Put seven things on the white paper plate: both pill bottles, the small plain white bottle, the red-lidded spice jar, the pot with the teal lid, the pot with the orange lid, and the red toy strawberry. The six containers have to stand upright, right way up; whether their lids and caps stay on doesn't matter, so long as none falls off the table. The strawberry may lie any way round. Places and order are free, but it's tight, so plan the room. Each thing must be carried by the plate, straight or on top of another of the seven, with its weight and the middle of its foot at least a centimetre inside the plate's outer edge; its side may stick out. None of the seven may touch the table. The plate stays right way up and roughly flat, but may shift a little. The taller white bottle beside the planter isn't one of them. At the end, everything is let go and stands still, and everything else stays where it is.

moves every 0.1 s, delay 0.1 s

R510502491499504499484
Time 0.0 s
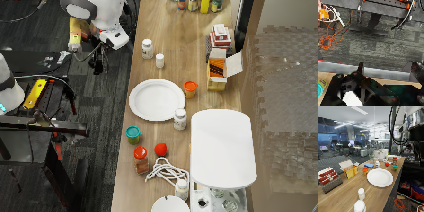C551 R443743488473596508493490599082e351633494

R521504481498509498484
R530506473496516497486
R536507467494521496495
R538507466493524496500
R538507466493525495500
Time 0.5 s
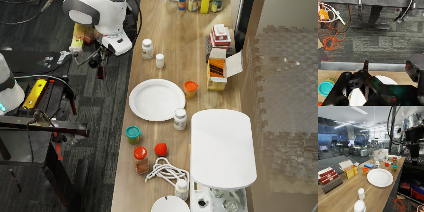C551 R450745482478597509507493599066e354633493

R538507466492526495500
R537506466492526495500
R537506466492526495500
R537506465492526495500
R537506465492526496500
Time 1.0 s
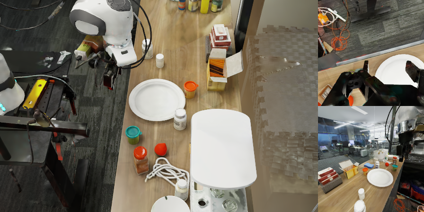C551 R462748471488599506537499593066e362635491

R537506465492526496500
R537506465492526496500
R537507465492526495500
R537507464492527495500
R537507464492527495500
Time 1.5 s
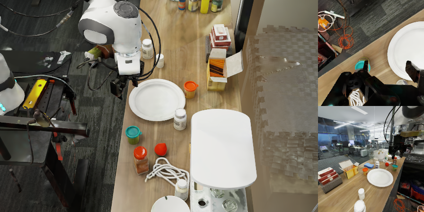C551 R474750460495600501565503576066e370637489

R537506464492526495500
R537506464492526495500
R537506464492526495500
R538507464492526495500
R537506466492525496500
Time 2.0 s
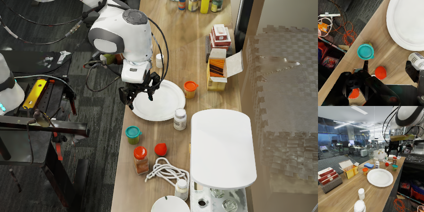C551 R486753448501600492588502548066e380641487

R534506469493522496500
R530505474494519497500
R522503482495512498500
R519502484496509498500
R517500486496507499500
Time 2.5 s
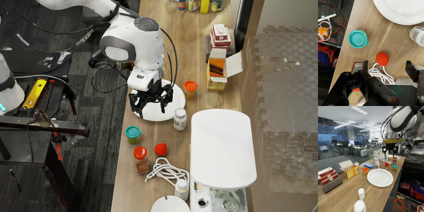C551 R494755440503599487596501528066e388646486

R516500486497506499500
R515500487497505499500
R513500488497504499500
R512500488497504500500
R512500489497504500500
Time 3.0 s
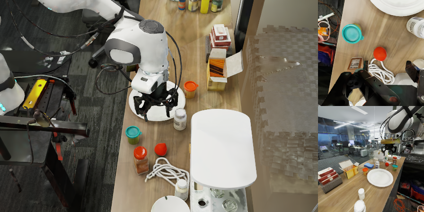C551 R498756437504599485597500524066e391648485

R511500489497504500500
R509500491498504500500
R506499493498503500500
R504499495
R503498496
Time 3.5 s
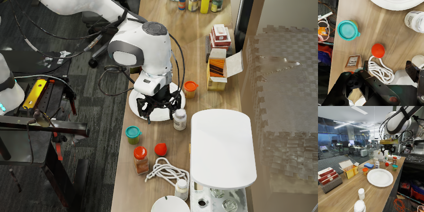C551 R500756435504599484598499521066e393649485

R503498496
R503498496
R503499497
R502500498
hold
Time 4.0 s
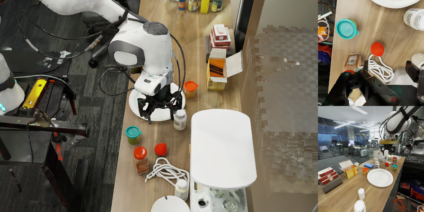C551 R501756434504598483598499520066e393650485

hold
hold
R498499500
R498499500
R498499501
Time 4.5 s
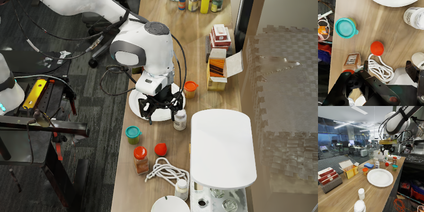C551 R501756434504598483598500520066e394650485

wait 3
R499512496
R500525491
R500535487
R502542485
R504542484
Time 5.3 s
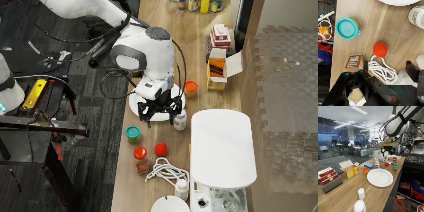C551 R500761432501598482598502519066e396652485

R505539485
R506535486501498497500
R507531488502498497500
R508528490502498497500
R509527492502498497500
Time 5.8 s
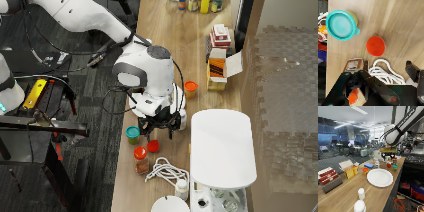C551 R499774428500598481598503518066e401657483

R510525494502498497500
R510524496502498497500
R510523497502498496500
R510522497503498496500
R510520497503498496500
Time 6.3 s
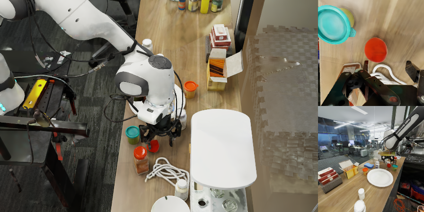C551 R500783426500598481598504519066e405661482

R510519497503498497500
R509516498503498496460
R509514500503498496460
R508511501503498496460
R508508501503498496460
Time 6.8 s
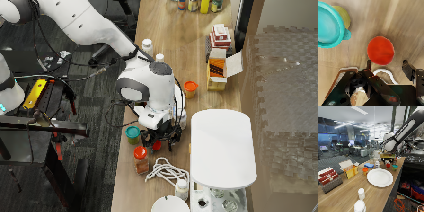C551 R501788425500598481598504519048e407664481

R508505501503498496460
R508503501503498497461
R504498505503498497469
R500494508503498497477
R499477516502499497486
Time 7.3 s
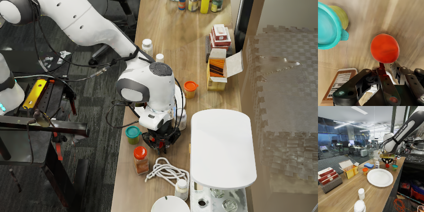C551 R501788426501598481598503519010e407664481

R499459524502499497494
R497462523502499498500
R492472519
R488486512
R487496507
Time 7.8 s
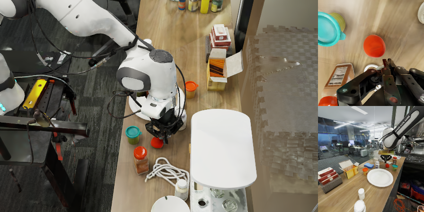C551 R504778430504598481598500521000e404660483

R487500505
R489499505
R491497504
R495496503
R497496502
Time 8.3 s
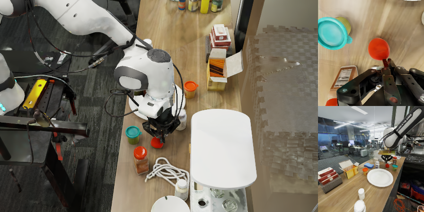C551 R501779431503598482598501521000e403659483

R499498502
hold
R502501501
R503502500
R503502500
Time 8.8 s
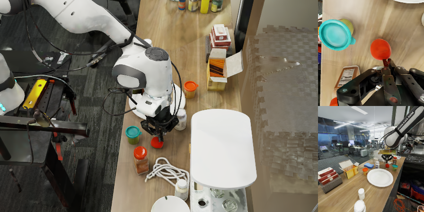C551 R500777432503598483598501520000e402658483

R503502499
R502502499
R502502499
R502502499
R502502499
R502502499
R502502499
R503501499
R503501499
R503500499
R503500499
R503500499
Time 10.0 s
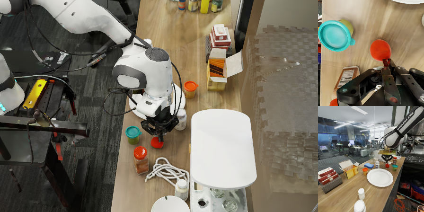C551 R501778432503598483598501520000e402658483

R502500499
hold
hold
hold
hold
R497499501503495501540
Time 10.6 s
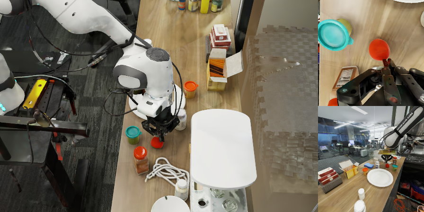C551 R501778432503598483598501520000e402658483

R495499503507490502540
R493499504510485503540
R490498504511483504540
R487497505511482505540
R487495507512481506540
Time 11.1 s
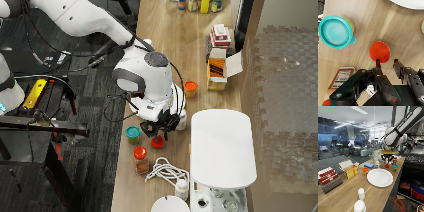C551 R500779432503600492594500533033e402658480

R489495507509486505533
R492494505506491503525
R494495504503494502517
R494496505503496502509
R494496505502496502500
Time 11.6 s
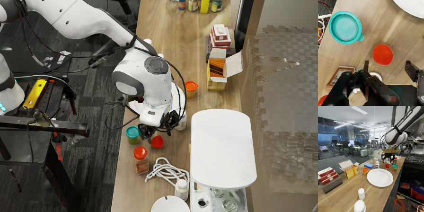C551 R499779433502600498591499542066e401658477

R493496503502497502500
R494496502502498502500
R495496501
R497496501
R498497501
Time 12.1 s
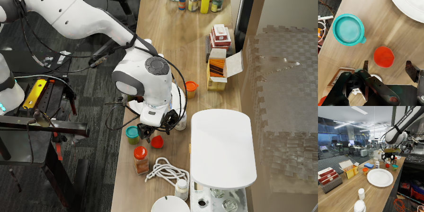C551 R498778434500600500590500545066e401658477

hold
hold
hold
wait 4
R502515499
R505528497
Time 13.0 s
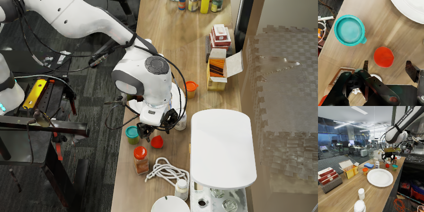C551 R498778434499600500589500545066e401658477

R507535496
R511539494
R512531494499499498460
R513521494499499498460
R514512494499499497460
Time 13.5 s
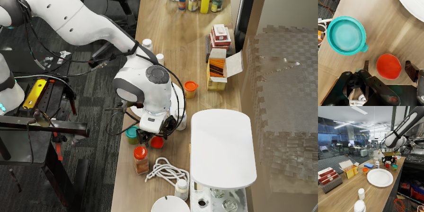C551 R496787435497600501590502544060e403662476

R514506494498500497460
R513504494498500497460
R512504494499500497461
R508499498499500498462
R504494501499500498462
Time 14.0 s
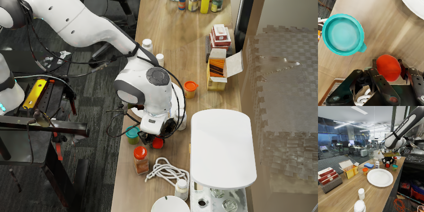C551 R497788435498600501590501544038e404662476

R503477511
R503460519
R502463518
R497472515
R493486509
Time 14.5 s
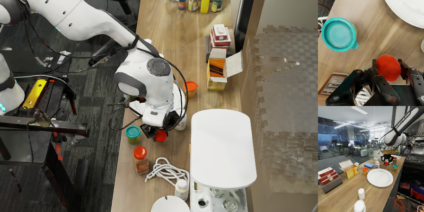C551 R500780438501600501589499546038e402660477

R491496504
R492500502
R493500502
R495498501
R496497501
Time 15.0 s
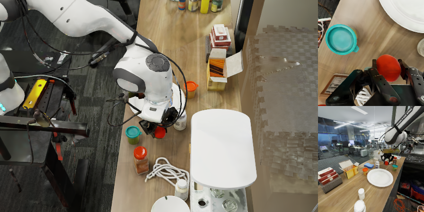C551 R499779439500600501589499545038e401658478

R497497500
R498498498
R499499497
R499500497
hold
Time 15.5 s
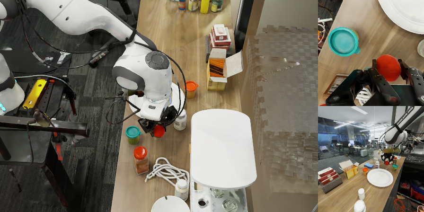C551 R498778440500600501590500544038e400657479

hold
hold
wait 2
R501493510
R501486520500499500490
R500487532500498500490
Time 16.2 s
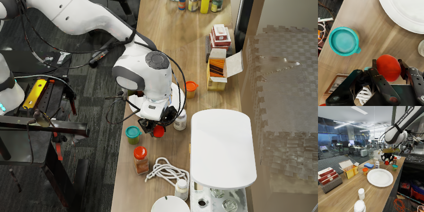C551 R498777441499600500589500545038e400656480

R498491541
R497497545500497500490
R496501545
R497503544500497499490
R498504543500497498490
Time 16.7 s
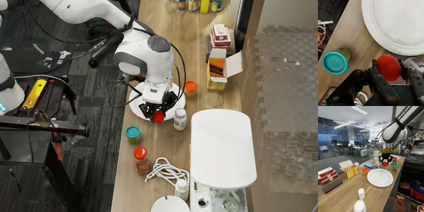C551 R498776457498600500588502548038e398653485

R500504543500497497490
R501504543500498497490
R501505543500498497490
R502505543500497497490
R502509540500498497490
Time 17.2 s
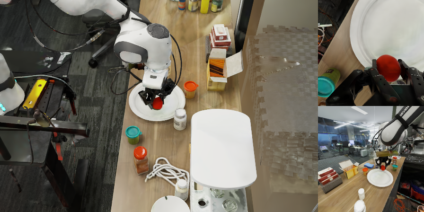C551 R497777472497600500586502551038e397652490

R503512534500498497490
R503512526
R504515517
R506516511
R507517507
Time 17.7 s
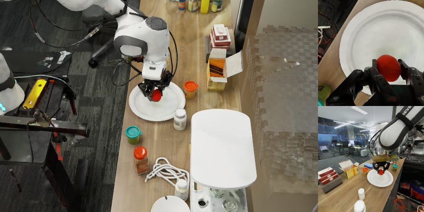C551 R495781483498600499585503553038e397652494

R508517506
R509516505
R509515505
R509515504
R509515504
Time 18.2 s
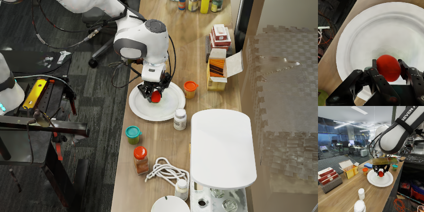C551 R495785484498600499585503553038e399653494

R509514503
R509512503
R509509503
R509507503
R509506503
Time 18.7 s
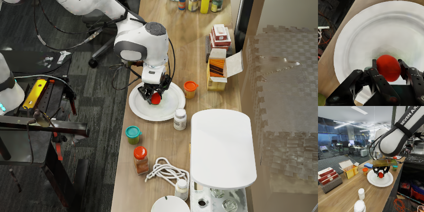C551 R495787484498600499585503553038e400654494

R509505503
R508505503
R506504501
R504502500
R503501498
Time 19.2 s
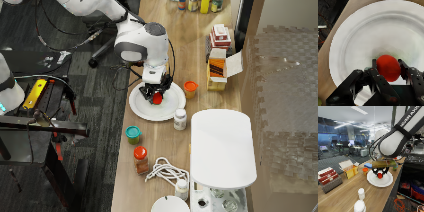C551 R497788485500600499585501553038e401655494

R503500498
R502500499
hold
hold
hold
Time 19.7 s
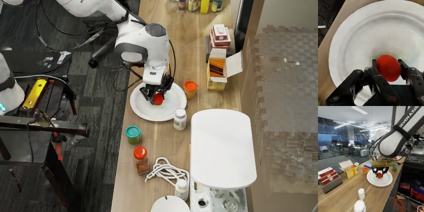C551 R498789485500600500585500552038e401655494

hold
R499501500500500501519
R499502500500500501519
R499502500500500501519
R499501500500500500514
R499483500500500500506
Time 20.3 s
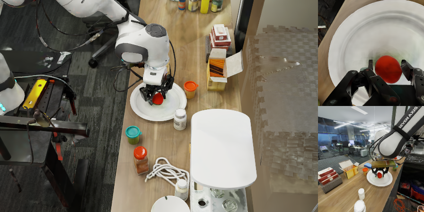C551 R498789485500600500585500552058e401655494

R500466500
R501447501500500500516
R499433502500500501516
R506437504500494501514
R513447507500487502506
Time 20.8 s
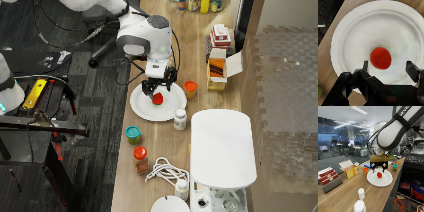C551 R501778485501600500585499553070e398653494

R521468510500480502500
R528484511500476502500
R534496510500474502500
R539503509500473502500
R542505508500473502500
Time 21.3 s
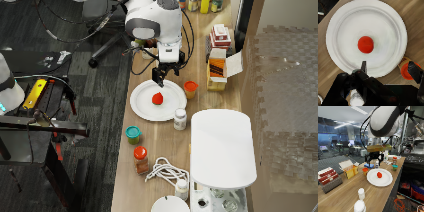C551 R510766489502600500571499571073e399653494

R544505508500472502500
R542506508500475502500
R538506508500479502500
R532507507500483502500
R523505505500488502500
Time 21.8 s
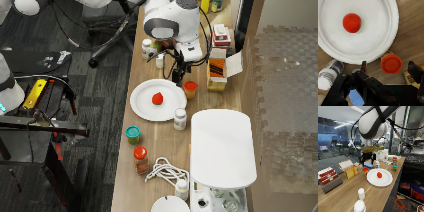C551 R525768492501600500546500589073e409665494

R515507503500492502500
R510508502500494501500
R506509502500496501500
R504508502500496501500
R504507502500497501500
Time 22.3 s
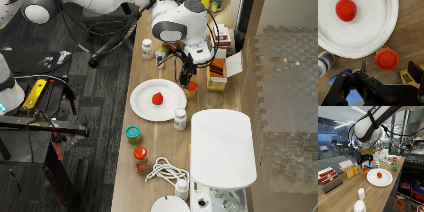C551 R529772493501600500542500591073e413671494

R504507503500497501500
R504507503500497501500
R504506503500497501500
R503503502500497501500
R502500502500497500500
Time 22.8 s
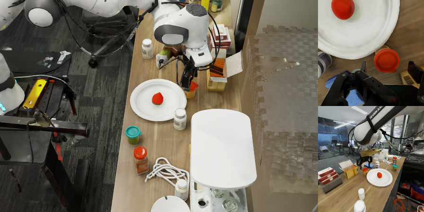C551 R530775493500600500542500591073e415673494

R501498502500497500500
R500497502500497501500
R500497502500497501500
R499498502500497501500
R499499502
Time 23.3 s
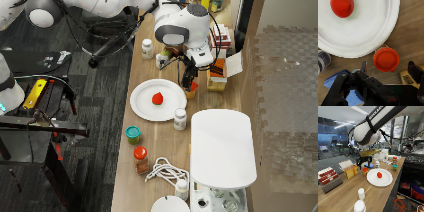C551 R531775493500600500541500591073e416674494

R498500501
hold
hold
hold
hold
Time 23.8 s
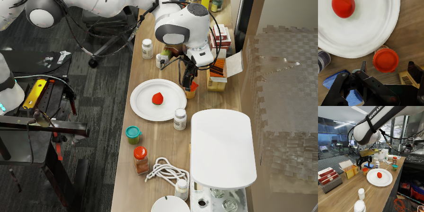C551 R531775494499600500540500592073e416675494

hold
R503510501
R505519501
R506524501
R508524501
R508518501500500498460
R509511501499500497460
R508505500499500497460
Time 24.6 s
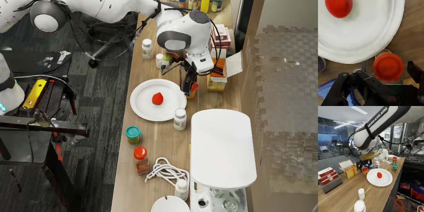C551 R531783494497600500540501592063e418679494

R507502500499500497460
R506500500499500497460
R506500500500500497460
R503495501499500497460
R500490503500500497460
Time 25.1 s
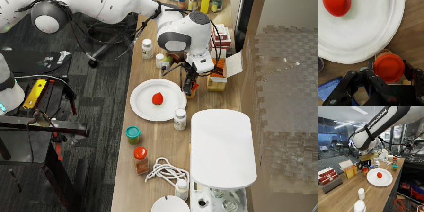C551 R531783494498600500539500592052e418679494

R503473510
R506456516
R505459515
R500469511
R496484505
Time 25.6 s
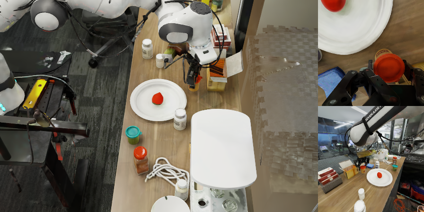C551 R535775497501600500538499593052e418678495

R494494501500503502490
R494497500500503502490
R495497500500503501490
R496496500
R497496500
